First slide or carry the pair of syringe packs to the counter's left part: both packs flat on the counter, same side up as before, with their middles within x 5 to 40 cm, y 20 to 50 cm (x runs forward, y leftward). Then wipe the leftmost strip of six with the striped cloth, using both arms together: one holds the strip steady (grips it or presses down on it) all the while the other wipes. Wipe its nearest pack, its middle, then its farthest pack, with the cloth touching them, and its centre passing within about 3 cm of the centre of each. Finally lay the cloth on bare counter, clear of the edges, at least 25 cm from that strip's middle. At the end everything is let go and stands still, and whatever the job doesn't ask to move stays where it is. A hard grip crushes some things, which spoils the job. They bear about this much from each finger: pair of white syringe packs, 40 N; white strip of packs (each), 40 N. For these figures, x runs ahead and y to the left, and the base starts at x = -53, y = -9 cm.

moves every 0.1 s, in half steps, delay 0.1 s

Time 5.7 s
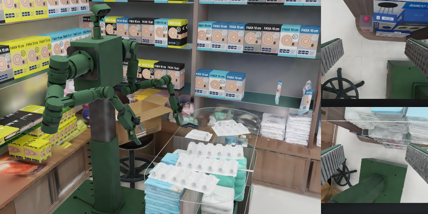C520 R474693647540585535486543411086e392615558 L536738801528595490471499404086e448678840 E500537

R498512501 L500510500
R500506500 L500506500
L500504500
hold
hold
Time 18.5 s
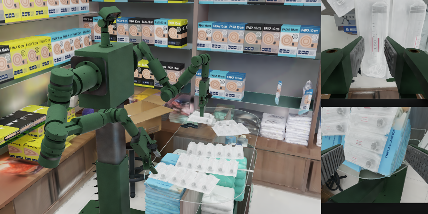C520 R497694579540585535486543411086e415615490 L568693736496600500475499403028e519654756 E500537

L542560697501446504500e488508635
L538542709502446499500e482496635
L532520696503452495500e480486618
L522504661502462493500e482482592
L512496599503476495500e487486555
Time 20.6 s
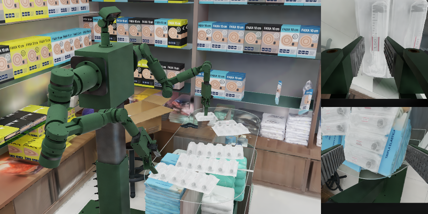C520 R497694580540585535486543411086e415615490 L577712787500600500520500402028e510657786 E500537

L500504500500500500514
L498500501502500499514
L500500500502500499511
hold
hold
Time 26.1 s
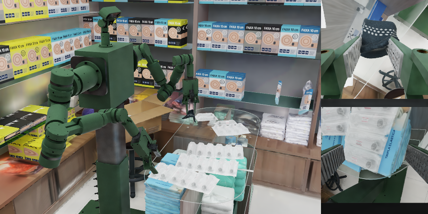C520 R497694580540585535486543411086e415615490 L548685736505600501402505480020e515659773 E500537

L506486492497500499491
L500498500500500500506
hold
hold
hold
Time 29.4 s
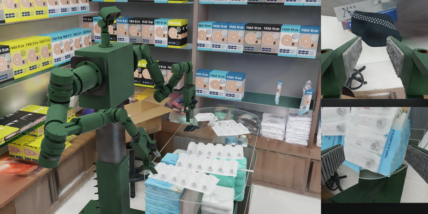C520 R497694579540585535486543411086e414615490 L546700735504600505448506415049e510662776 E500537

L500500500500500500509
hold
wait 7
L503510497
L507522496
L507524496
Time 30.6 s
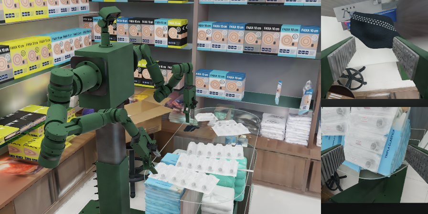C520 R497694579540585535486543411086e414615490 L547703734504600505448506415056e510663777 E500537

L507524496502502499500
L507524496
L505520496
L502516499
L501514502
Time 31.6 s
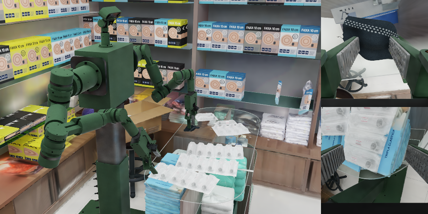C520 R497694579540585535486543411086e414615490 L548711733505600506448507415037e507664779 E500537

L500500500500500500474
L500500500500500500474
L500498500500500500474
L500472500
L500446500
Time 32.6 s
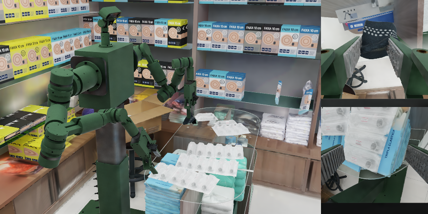C520 R497694579540585535486543411086e415615490 L546687728504600506448508415032e517659766 E500537

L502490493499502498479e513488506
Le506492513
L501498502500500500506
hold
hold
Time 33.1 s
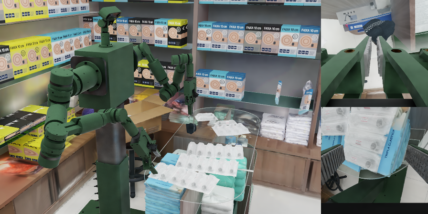C520 R497694579540585535486543411086e414615490 L546686727505600506447507415008e520656763 E500537

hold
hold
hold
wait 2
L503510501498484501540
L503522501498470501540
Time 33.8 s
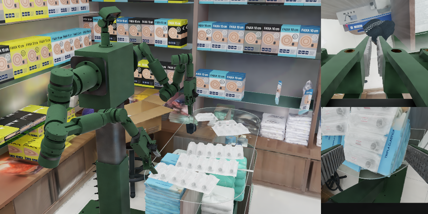C520 R497694579540585535486543411086e414615490 L546687727505600505452507412019e519657764 E500537

L501524502498468501539
L501524502496466501520e490506520
L501524504496466501509e491504524
L502524506499468503500
L501524504497468503500
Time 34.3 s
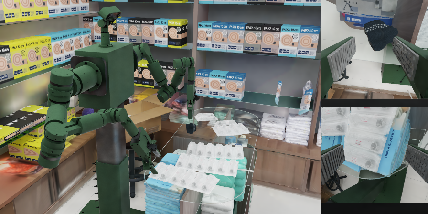C520 R497694579540585535486543411086e414615490 L547694728502600504483504402056e515660766 E500537

L503524501496468501500
L503524501496466501500
L501524504496466501500
L501524502498468501500e484510509
L501524502499468503500e486508509
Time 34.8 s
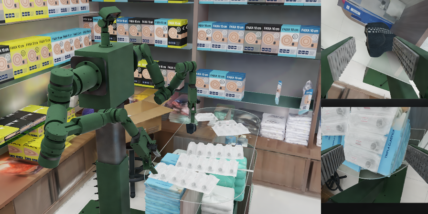C520 R497694579540585535486543411086e414615490 L548700728501600501516500401056e510664766 E500537

L501524504499482503500
L501524504
L500526500
L500526494
L499518496
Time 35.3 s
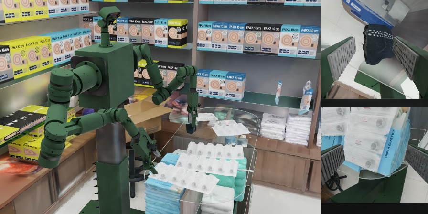C520 R497694579540585535486543411086e414615490 L548707728500600500524500403056e508666768 E500537

L500508487
L503502476
L502498474
L502498474
L502500474
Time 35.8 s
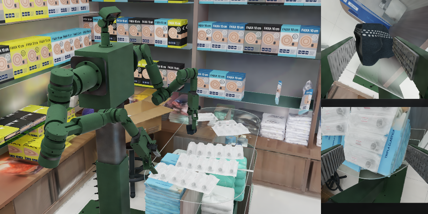C520 R497694579540585535486543411086e414615490 L549708722500600500524500403056e508666765 E500537

L503500476
L501500478
L501498483
L487466498
L472436511
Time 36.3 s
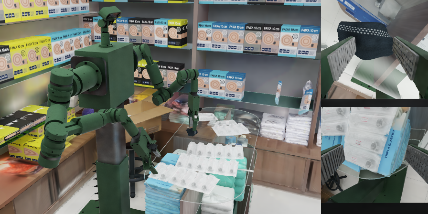C520 R497694579540585535486543411086e414615490 L547705718499600500524501403056e510665761 E500537

L485460505
L499492498
hold
hold
L501508502502498499500
L503516501504494499500
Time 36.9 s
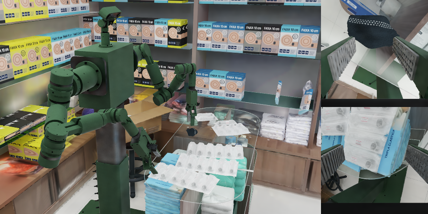C520 R497694579540585535486543411086e414615490 L546701719500600500524500403056e510665759 E500537

L503516503504494501500
L503514503504494501500
L503514501503494501500
L500512500503496501500
L501510502
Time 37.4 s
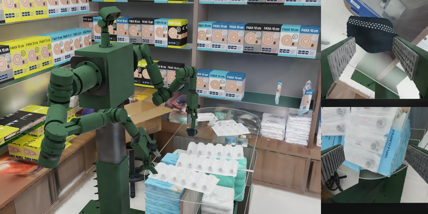C520 R497694579540585535486543411086e414615490 L547705720499600504530504405056e510665759 E500537

L503510501502498499500
L503510501503496501500
L501508502
L500506500502498499500
L501506502
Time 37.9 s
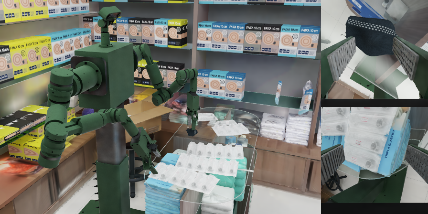C520 R497694579540585535486543411086e414615490 L547707720499600506532506405056e509666759 E500537

L503506501502498499500
L502506499
L500502500
L498502501
L498504501
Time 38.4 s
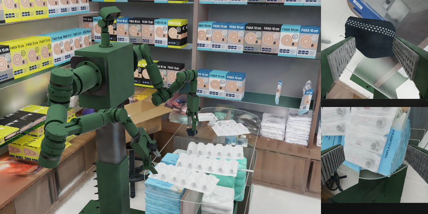C520 R497694579540585535486543411086e414615490 L547708720499600507533506406056e509666759 E500537

L500504500
L500504500
L500504500
L500504500
L501506502
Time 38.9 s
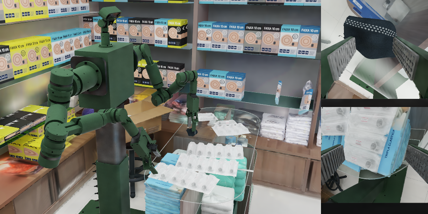C520 R497694579540585535486543411086e414615490 L547710720500600506533506406056e508666760 E500537

L501506502
L498504501
L498504501
hold
hold
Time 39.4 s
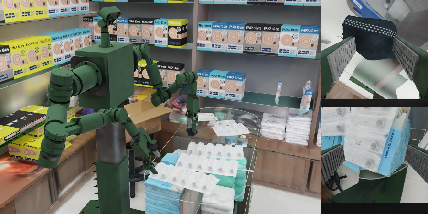C520 R497694579540585535486543411086e414615490 L547711720499600506533506406056e508666760 E500537

hold
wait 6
L500500500501498502460
L500500500501498502460
L502498499500500500465
L500498500500500500474
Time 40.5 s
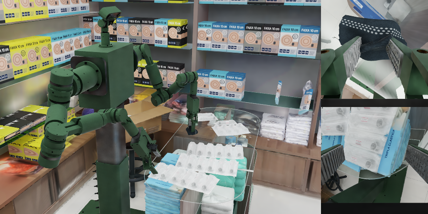C520 R497694579540585535486543411086e414615490 L547711720499600507533507406037e508666760 E500537

L500500500500500500474
L500500500500500500474
hold
hold
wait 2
L500490500
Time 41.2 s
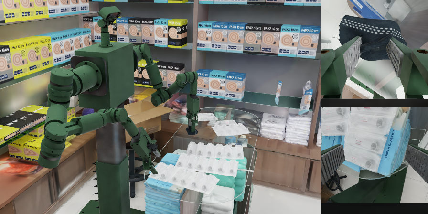C520 R497694579540585535486543411086e414615490 L547711720499600507533507406037e508666759 E500537

L500480500
L501474497
L501472497
L502474499
L502476499
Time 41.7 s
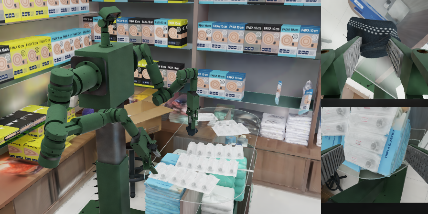C520 R497694579540585535486543411086e414615490 L547704720499600507533507406037e510665757 E500537

L499486498
hold
hold
hold
hold
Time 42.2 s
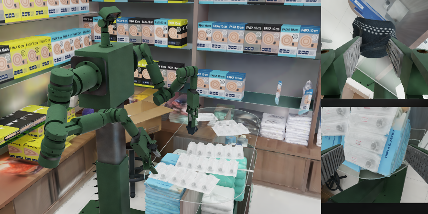C520 R497694579540585535486543411086e414615490 L547703720499600507533507406037e511664756 E500537

L500488500
L499474498
L499472492
L497474486
L494486481500512500490
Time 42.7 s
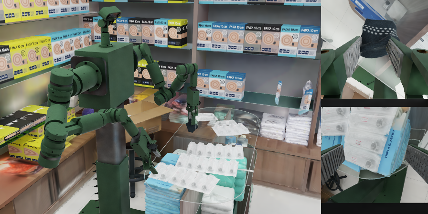C520 R497694579540585535486543411086e415615490 L547697719499600507533507406037e513662754 E500537

L492498475499524498490
L493500479499522498490e512490511
L491500480502524499490e516488511
L491498478502526499490
L494498481500522500490
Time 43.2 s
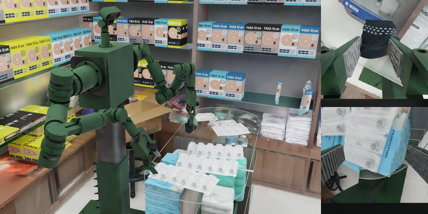C520 R497694579540585535486543411086e415615490 L544697712501600507511507401037e516660753 E500537

L494500481499524498490
L490500476501526497490
L491498480502522499490
L493498479500524500490e514488504
L492500475499526498490e514488504
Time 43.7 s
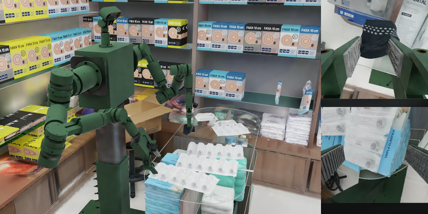C520 R497694579540585535486543411086e415615490 L542697706504600507488507401037e518659752 E500537

L494500481499522498490
L492498482500524500490
L491498478502526499490
L493500479501522497490
L493500479499524498490
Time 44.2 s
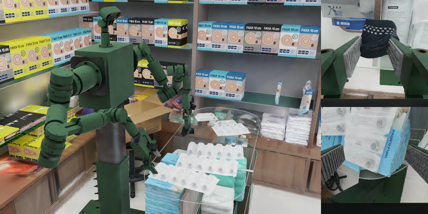C520 R497694579540585535486543411086e415615490 L539697700507600506466508406037e520656752 E500537

L490498476500526500490
L491498480500522500490
L493500479499524498490
L492500477501526497490e494502481
L492498482502522499490e491506478
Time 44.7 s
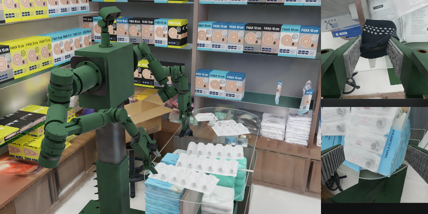C520 R497694579540585535486543411086e415615490 L537697694509599504442509419037e522655749 E500537

L489500478500522500490
L492500475500526500490
L493498479500524500490
L491498480499524498490e489506480
L490500476501526497490e485510475
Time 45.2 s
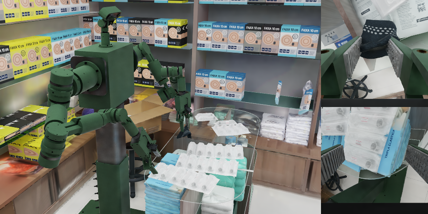C520 R497694579540585535486543411086e415615490 L535697688511599502426509433037e521654746 E500537

L491500478500522500490
L493500479500522500490
L490500476502526499490
L491498480499522498490e484508478
L493498479499522498490e478514478
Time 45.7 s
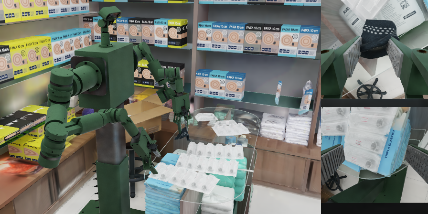C520 R497694579540585535486543411086e415615490 L532697682512599500412511453037e520655741 E500537

L487502475500528500490
L491500480500524500490
L493498479502522499490e487504481
L492498475501524497490e482508477
L489500478500522500490
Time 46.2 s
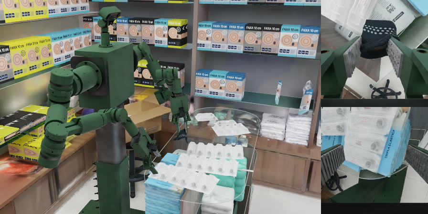C520 R497694579540585535486543411086e415615490 L530697676513599498404512473037e517656737 E500537

L492500482500522500490
L494500481499520498490
L492500484500518500490e479510482
L494498487500516500490e473514477
L491500486500514500490
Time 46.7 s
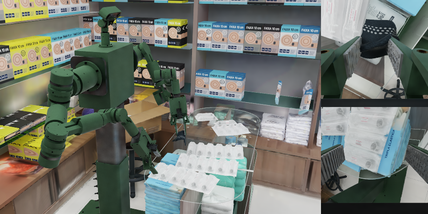C520 R497694579540585535486543411086e415615490 L528697671512599495401512491037e515657733 E500537

L496500487500514500490
L496500489500512500490
L497500491500512500490e477510482
L497498491500510500490e472514480
L492500490500508500490
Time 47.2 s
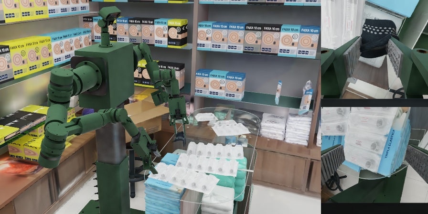C520 R497694579540585535486543411086e415615490 L527697668512599494401512503037e512658730 E500537

L496500493499508498490
L498500494500506500490
L498500494500506500490e480508485
L498498494500506500490e475510483
L494500494500506500490
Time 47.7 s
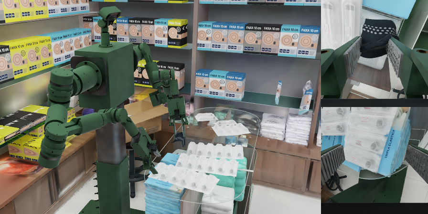C520 R497694579540585535486543411086e415615490 L526697666512599493401512509037e509659728 E500537

L498500494500506500490
L499500496500506500490
L499500496e481506487
L499500496500504500490e476508485
L496500495500506500490
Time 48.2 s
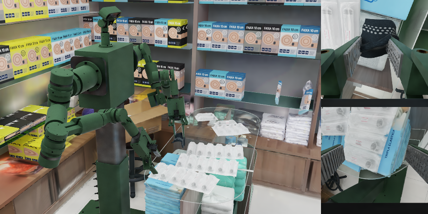C520 R497694579540585535486543411086e415615490 L525697665512599493402513514037e506660726 E500537

L499500496
L499500496500504500490
L498498494500506500490e485504488
L498498494500506500490e480504485
L496500495500504500490
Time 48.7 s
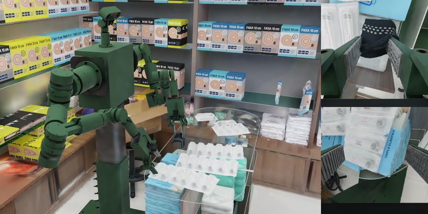C520 R497694579540585535486543411086e415615490 L525697664512599492403513519037e504661725 E500537

hold
hold
hold
hold
hold
